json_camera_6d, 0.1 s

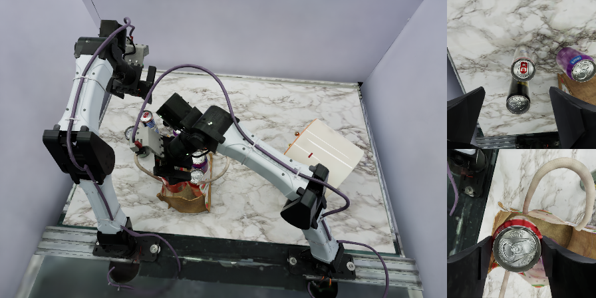R -150 58 681, -67 49 55, -21 -84 50, 66. L -283 -172 809, 7 8 99, 98 19 -9, 90. Camera 855, 2 -48 -88
{"right": {"position": [-0.150, 0.058, 0.681], "rotation": [-0.711, -0.222, -0.667, -0.205, -0.842, 0.499], "gripper": 0.066}, "left": {"position": [-0.283, -0.172, 0.809], "rotation": [0.193, -0.979, 0.066, 0.978, 0.186, -0.088], "gripper": 0.090}}

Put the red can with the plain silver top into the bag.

{"right": {"position": [-0.153, 0.074, 0.701], "rotation": [-0.707, -0.227, -0.670, -0.238, -0.816, 0.527], "gripper": 0.025}, "left": {"position": [-0.283, -0.172, 0.809], "rotation": [0.193, -0.979, 0.067, 0.979, 0.187, -0.087], "gripper": 0.090}}
